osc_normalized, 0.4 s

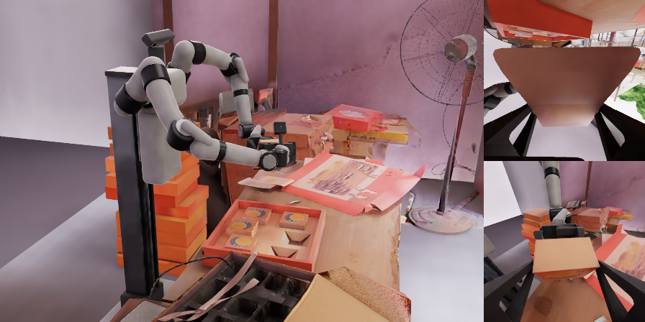R 404 76 214, -52 84 -16, 86 52 -4, 89. L 373 114 181, 62 -78 -8, 78 62 -4, 80. Camera 906 -1661 824, -32 88 -34, 94 34 0

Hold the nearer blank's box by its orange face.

[-0.045, 0.033, -0.014, -0.011, 0.021, 0.096, -1.00, 0.000, 0.000, 0.000, 0.000, 0.000, 0.000, -0.71]
